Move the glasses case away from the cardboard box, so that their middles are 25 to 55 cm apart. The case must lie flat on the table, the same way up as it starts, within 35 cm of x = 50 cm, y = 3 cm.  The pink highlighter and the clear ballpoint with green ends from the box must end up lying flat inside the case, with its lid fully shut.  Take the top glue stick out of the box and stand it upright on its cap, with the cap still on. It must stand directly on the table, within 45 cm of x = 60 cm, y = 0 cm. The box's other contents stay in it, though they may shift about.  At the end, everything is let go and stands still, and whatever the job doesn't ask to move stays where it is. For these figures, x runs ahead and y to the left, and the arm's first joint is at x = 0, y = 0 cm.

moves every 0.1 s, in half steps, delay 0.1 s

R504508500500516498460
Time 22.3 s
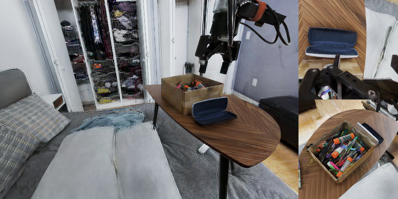C523 R551530366485599495410484460088e618448265

R510514499498532498460
R514520499498546496460
R514522499500554496460
R516522499502556496465
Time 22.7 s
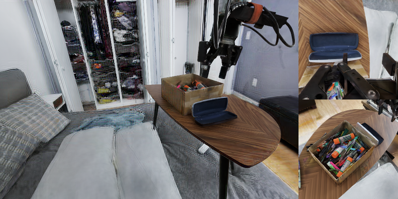C523 R552532366486599495405485473058e618448265

R516522497502558498475
R518520495504558498486
R518518495504558498500
R517518493502558498500
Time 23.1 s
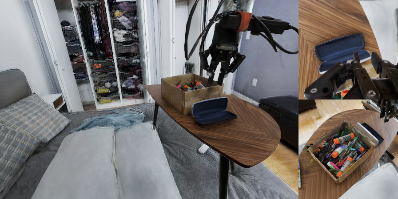C523 R554536366488599498401488500028e617448263

R518518495502558498500
R518518495502560498500
R516520495502560500500
R516520495502560500500
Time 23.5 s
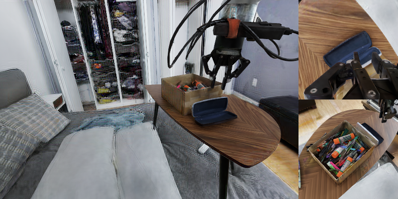C523 R557540366490600500404491528028e616448260

R515520493502558500500
R516518495502558500500
R514518495502560500500
R514518495502560500500
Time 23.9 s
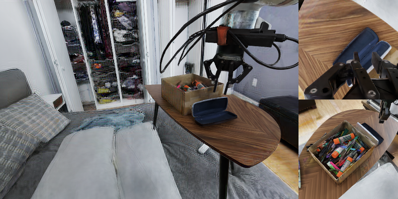C523 R559543365493600502416493553028e614449258

R514520495502560500500
R514520495502558498500
R516520495502558498500
R514518495502556500500
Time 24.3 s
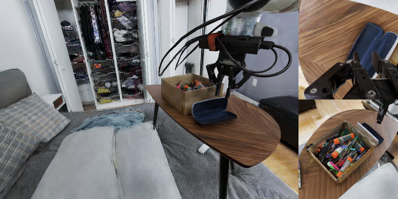C523 R561547365496600503434495575028e612449257

R512516495502552500500
R510512495502544500500
R510510497504542500500
R510510497504542500500
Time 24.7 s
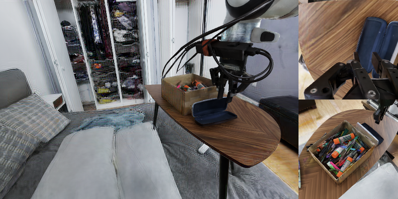C523 R563550364498600502453497588028e610449256

R510512497504540502500
R506508498502530502500
R504502498502520502500
R500498500504512502500
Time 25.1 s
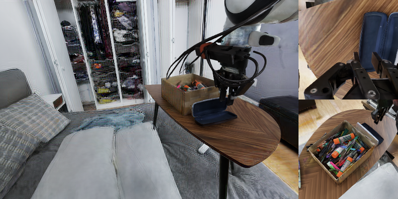C523 R565552364500600503467498594028e609450256

R498496500504508504500
R498496500504506504500
R498496498504506504500
hold
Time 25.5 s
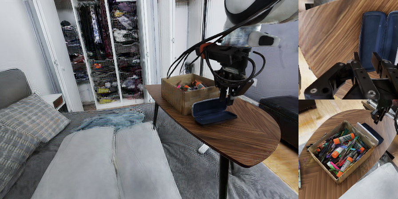C523 R565552364499600503470497595028e608450255

hold
hold
hold
hold
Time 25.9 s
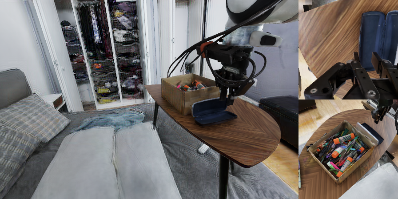C523 R565551364499600505472495596028e608450253

hold
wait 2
R498532504
R498558506
R498578504496498498500
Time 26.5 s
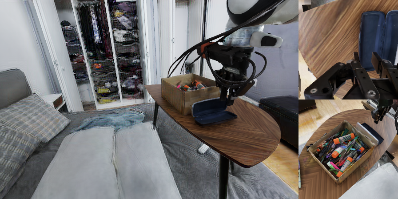C523 R565553364499600506472494596028e608450253

R496580504
R495558506
R493546507
R495540506
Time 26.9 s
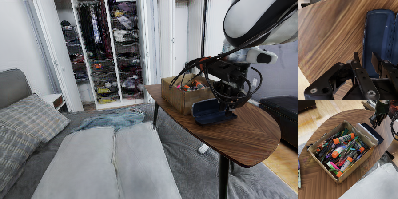C523 R565563364499600504471496596028e607449258

R495538506
R496536504
R496528504
R496526502
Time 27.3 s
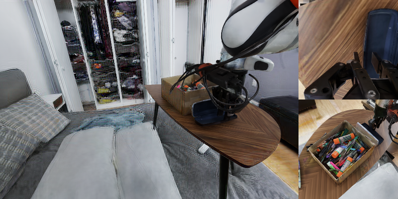C523 R565567364499600504471496596028e606449262

R494524502
R494524502
R496526502
R496522504
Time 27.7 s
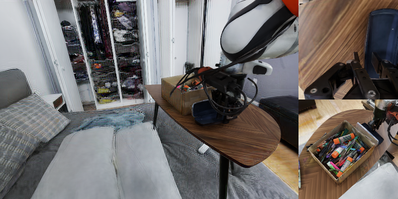C523 R565570364499600504471496596028e606448264

R496518504
R496512504
R496508502
R496506502
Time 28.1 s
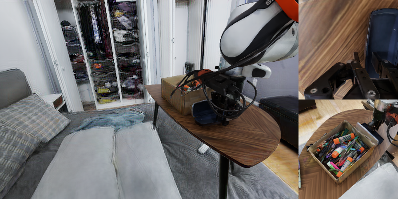C523 R565572364499600504472496596028e606448265

R496506502
R498506502
R498504504
R498502504
R498498504
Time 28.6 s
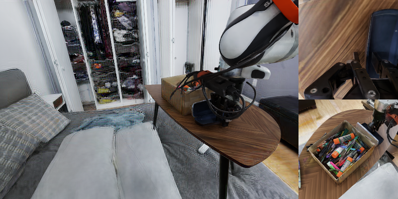C523 R564573364499600503471496596028e605448266

R500498504
R500496502
hold
hold
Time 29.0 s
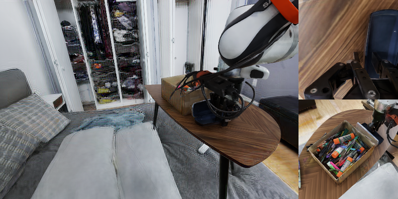C523 R564573365499600504471496596028e605448267

hold
hold
R502500498500500500472
R502498498500500500472
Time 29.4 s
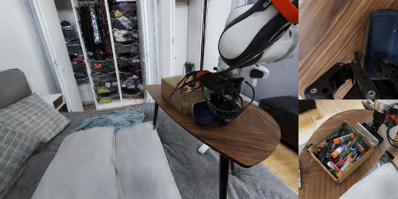C523 R564572365499600504471496596027e605448267

R502498498500500500476
R502498498500500500486
hold
hold
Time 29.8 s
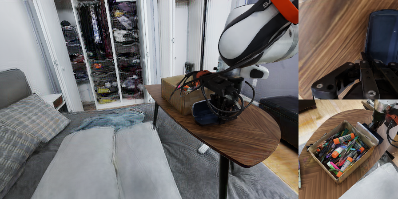C523 R564572365499600504471496596004e605448267

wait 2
R506474498
R508450497500496500496
R528446498500484500496
R546448500500470502496
R566466499500456502496
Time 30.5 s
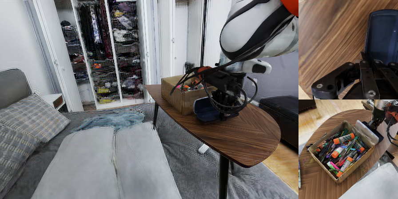C523 R566568365500600503469497595004e606448264

R578480496500448502496
R584492491500442502496
R583496489500440500496
R581496487502440500496
